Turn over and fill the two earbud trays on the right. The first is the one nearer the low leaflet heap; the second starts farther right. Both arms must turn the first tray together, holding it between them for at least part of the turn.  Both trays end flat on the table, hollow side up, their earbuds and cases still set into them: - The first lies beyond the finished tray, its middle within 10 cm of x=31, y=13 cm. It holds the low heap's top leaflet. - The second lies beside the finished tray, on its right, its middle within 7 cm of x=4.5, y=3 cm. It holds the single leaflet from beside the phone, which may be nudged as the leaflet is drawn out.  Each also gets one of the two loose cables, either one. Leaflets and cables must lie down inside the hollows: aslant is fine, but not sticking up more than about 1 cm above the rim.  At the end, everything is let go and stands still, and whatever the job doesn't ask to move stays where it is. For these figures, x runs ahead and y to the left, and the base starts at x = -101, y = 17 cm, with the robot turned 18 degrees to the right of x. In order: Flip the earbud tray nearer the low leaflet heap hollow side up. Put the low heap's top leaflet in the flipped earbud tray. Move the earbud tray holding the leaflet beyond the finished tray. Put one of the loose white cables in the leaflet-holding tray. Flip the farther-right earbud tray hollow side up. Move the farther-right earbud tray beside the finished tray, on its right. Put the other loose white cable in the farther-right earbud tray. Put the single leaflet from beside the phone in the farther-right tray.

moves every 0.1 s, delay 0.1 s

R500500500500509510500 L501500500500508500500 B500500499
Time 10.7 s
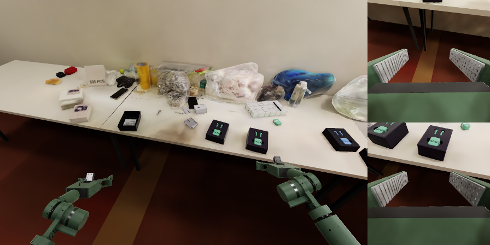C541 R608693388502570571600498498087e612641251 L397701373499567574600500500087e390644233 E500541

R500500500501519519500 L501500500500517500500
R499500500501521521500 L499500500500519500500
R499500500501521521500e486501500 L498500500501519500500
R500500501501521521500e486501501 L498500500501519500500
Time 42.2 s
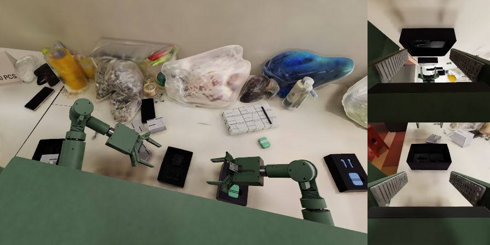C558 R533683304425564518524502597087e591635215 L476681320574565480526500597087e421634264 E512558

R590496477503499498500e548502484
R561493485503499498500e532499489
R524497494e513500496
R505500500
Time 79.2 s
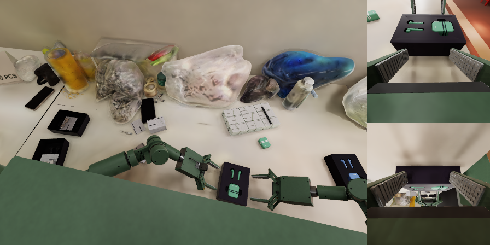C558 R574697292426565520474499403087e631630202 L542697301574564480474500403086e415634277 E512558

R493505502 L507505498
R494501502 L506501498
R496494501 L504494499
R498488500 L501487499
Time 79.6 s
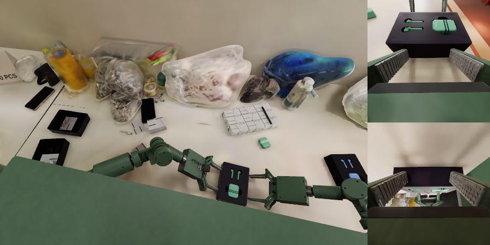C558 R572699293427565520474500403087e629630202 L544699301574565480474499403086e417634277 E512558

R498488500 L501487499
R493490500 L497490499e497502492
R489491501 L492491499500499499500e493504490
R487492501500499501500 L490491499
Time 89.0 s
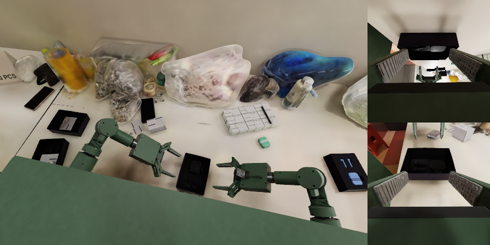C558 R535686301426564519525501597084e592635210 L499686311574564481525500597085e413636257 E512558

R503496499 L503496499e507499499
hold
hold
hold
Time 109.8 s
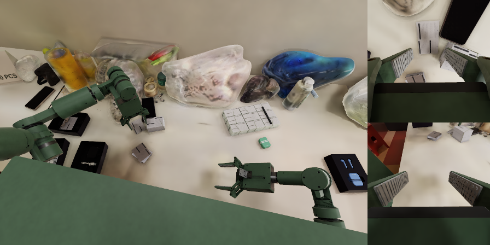C558 R537684301426564519525500597084e593635210 L444693368500600500587500550070e390610316 E512558

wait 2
L497501503
L495502506500498500500
L494502506
L496502504
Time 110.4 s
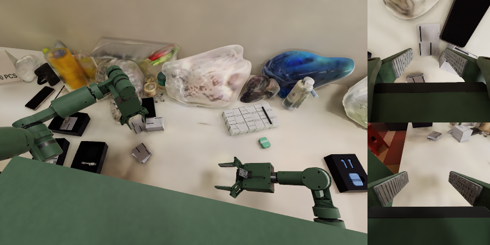C558 R537684301426564519525500597084e593635210 L443693369500600500586500551070e390609316 E512558

L499504501
L500506500
L500507500
L500506500
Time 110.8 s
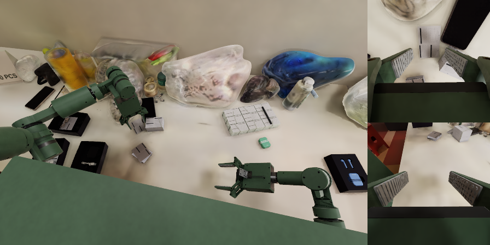C558 R537684301426564519525500597084e593635210 L442695370500600500586500552070e390609316 E512558

L500505499
L500505499
L500505500
L500504500
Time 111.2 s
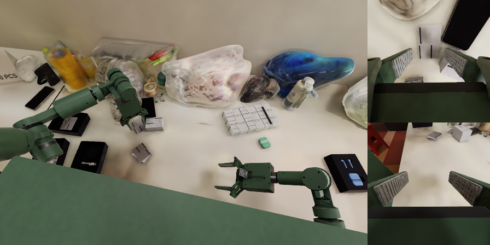C558 R537684301426564519525500597084e593635210 L442697370500600500586500552070e390610316 E512558

L500503500
L500503500
L500503500
L500503499
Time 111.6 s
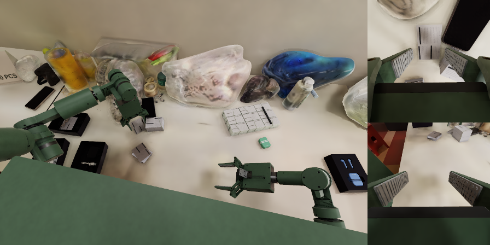C558 R537684301426564519525500597084e593635210 L442698370500600500586500552070e391610316 E512558

L500503499
L500503500
L500503500
L500503500
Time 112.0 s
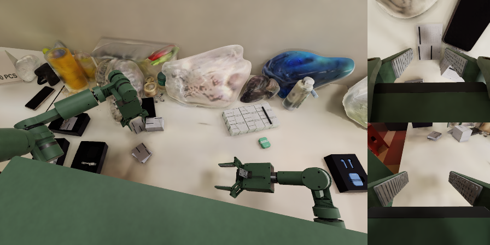C558 R537684301426564519525500597084e593635210 L442699370500600500586500552070e391610315 E512558

L500503500
L500503500
L500503499
L500503499
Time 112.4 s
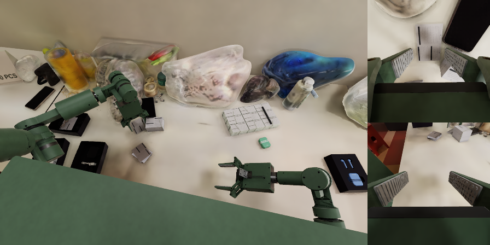C558 R537684301426564519525500597084e593635210 L442700370500600500586500552070e391611315 E512558

L500503500
hold
hold
hold
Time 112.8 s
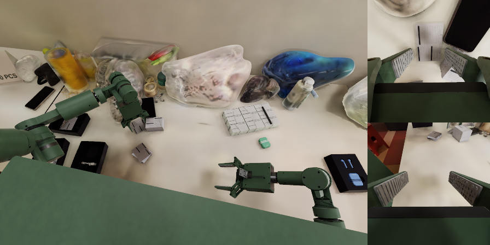C558 R537684301426564519525500597084e593635210 L442701370500600500586500552070e391611315 E512558

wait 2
L500503500e501501500
L499509500500499501500e502501500
L499510500e502501500
L500504500e500501499
hold
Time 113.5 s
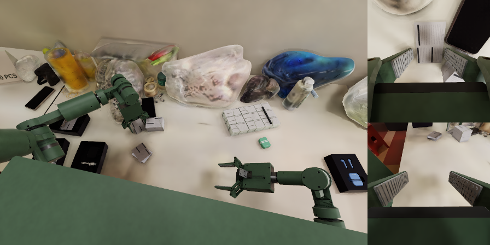C558 R537684301426564519525500597084e593635210 L442704370499600500585500552070e392611315 E512558

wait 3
L500501500500500500495
L500501500500500500495
L500500500500500500493
L500500500500500500493
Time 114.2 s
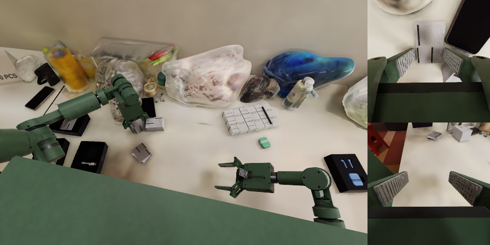C558 R537684301426564519525500597084e593635210 L442704370499600500585500552063e392611315 E512558

L500500500500500500495
L500500500500500500493
L499501500500500500493
L499501500500500500495
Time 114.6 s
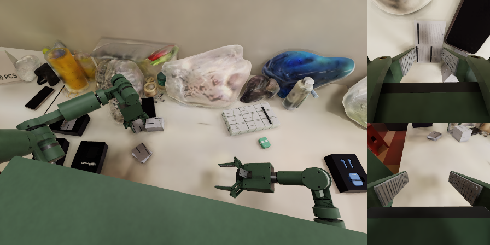C558 R537684301426564519525500597084e593635210 L442704370500600500585500552057e392611315 E512558

L500500500500500500495
L498500498500500500507
L495500497
L497494498
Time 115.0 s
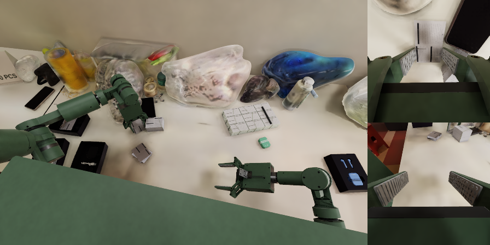C558 R537684301426564519525500597084e593635210 L441704370500600500585500552057e391611315 E512558

L499488499
L500486501
L500486501
L500486501
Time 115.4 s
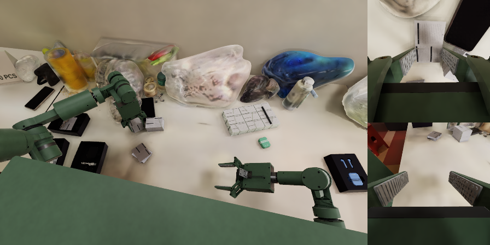C558 R537684301426564519525500597084e593635210 L441699369499600500585500552057e390610315 E512558

L500486501
L501486500
L501490500
L500496501
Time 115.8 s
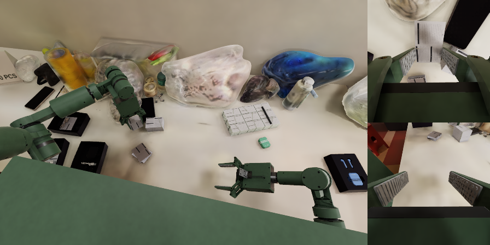C558 R537684301426564519525500597084e593635210 L441693369499600500585500552057e389609316 E512558

hold
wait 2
L501499498500499499500e500503497
L504496493500496497500e501511490
L504493487500492496500e502520481
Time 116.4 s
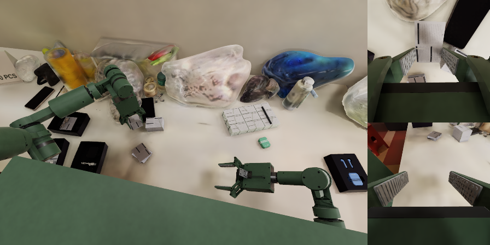C558 R537684301426564519525500597084e593635210 L441692369501600500584499554057e389611314 E512558

L499491482500488495500e503527471
L488489479500483494500e502531462
L473489475500477495500e502532454
L456491470499472497500e503531448
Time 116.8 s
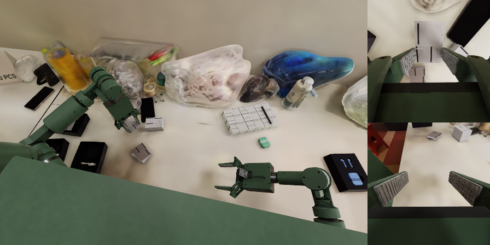C558 R537684301426564519525500597084e593635210 L437687361508600502570493571057e389621301 E512558

L442494463498470500500e504526446
L433495455498469502500e503521446
L432496449497470504500e503516449
L438497448496472505500e503511455
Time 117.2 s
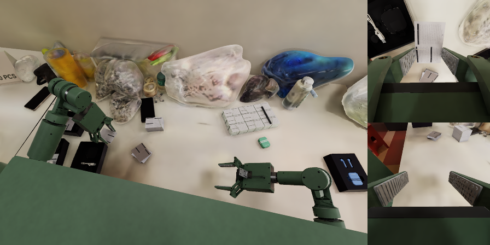C558 R537684301426564519525500597084e593635210 L411683344505600503531495595057e391632279 E512558

L453497456497478504500e503507466
L473498473498488502500e502503480
L490500489499496501500e500501492
L498500498
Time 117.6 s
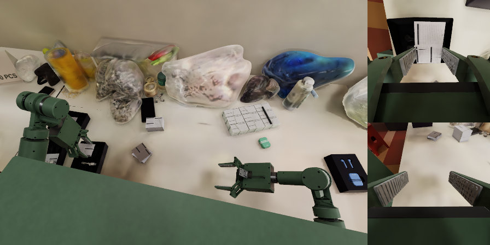C558 R537684301426564519525500597084e593635210 L394682329500600500505500600057e392635266 E512558

hold
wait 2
L501509501e500501495
L501529502e499502485
L500543499e498502478
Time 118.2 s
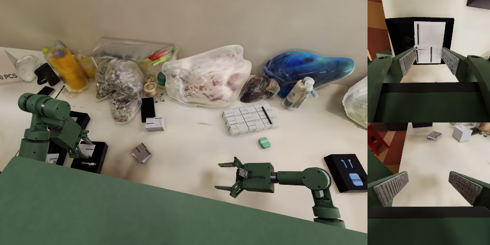C558 R537684301426564519525500597084e593635210 L394686329500600500505500600057e392635265 E512558

L499534495e499501482
L500515496e500501492
L500503499
hold
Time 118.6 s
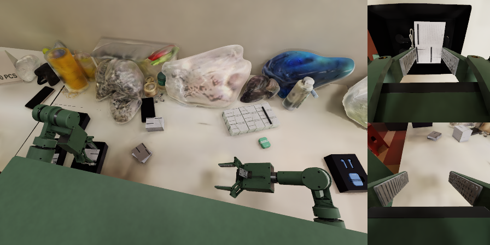C558 R537684301426564519525500597084e593635210 L394696329500600500505500600057e391635259 E512558

hold
hold
L500500500500500500520
L500499500500500500520
L500494500500500500516
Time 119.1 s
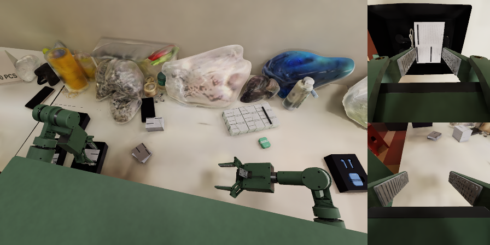C558 R537684301426564519525500597084e593635210 L394696329500600500505500600066e391635259 E512558

L500488500
L500486500
L500486500
L500489501
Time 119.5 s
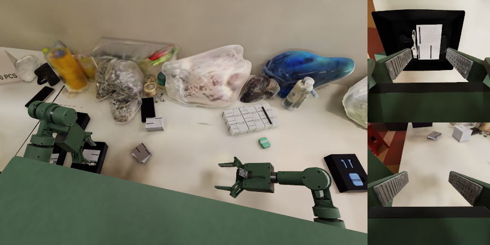C558 R537684301426564519525500597084e593635210 L394692328500600499505501600076e392635261 E512558

L500495501
hold
hold
hold
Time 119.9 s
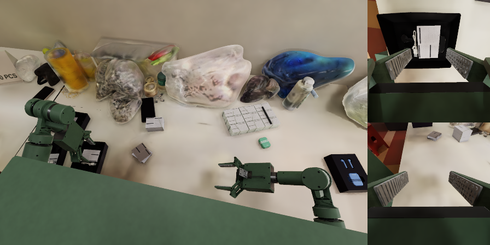C558 R537684301426564519525500597084e593635210 L394689329500600500505500600076e392635263 E512558

L505495499e503501502
L518482498e511501509
L530469497e519501517
L532463496e522500521
L528465495e521499520
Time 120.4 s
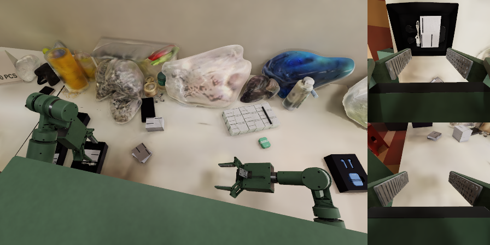C558 R537684301426564519525500597084e593635210 L403680327499600499505501600076e397635267 E512558

L518477496e514499513
L507491499e506500505
hold
hold
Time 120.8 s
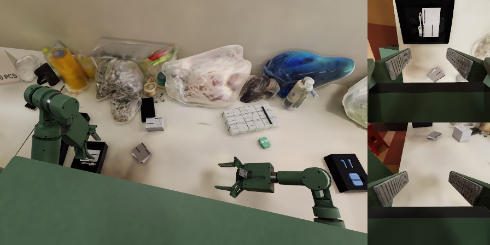C558 R537684301426564519525500597084e593635210 L409672326500600500505500600076e402635272 E512558

hold
hold
hold
hold
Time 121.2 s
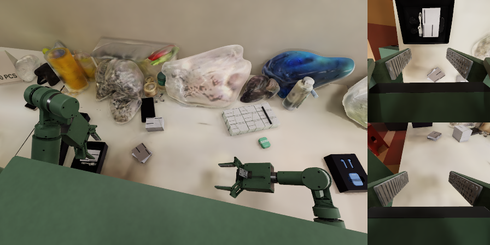C558 R537684301426564519525500597084e593635210 L409672326500600500505500600076e402635272 E512558

hold
hold
hold
hold
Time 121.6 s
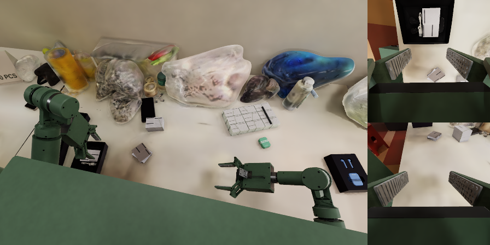C558 R537684301426564519525500597084e593635210 L409672326500600500505500600076e402635272 E512558

hold
hold
hold
hold
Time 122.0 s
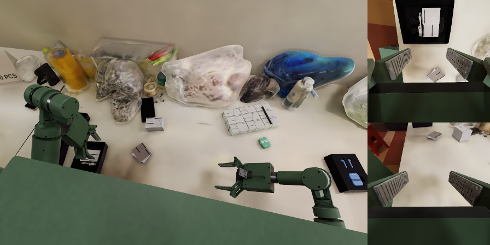C558 R537684301426564519525500597084e593635210 L409672326500600500505500600076e402635272 E512558

done
